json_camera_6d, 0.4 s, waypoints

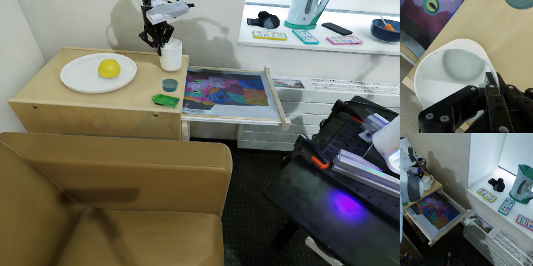R -146 -299 845, 3 66 75, -81 46 -37, 6. Camera 490, 6 -69 -72
{"arm": {"position": [-0.146, -0.299, 0.845], "rotation": [0.588, 0.595, -0.548, -0.808, 0.457, -0.371], "gripper": 0.006}}

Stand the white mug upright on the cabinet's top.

{"arm": {"position": [-0.144, -0.297, 0.847], "rotation": [0.582, 0.597, -0.552, -0.813, 0.451, -0.369], "gripper": 0.004}}
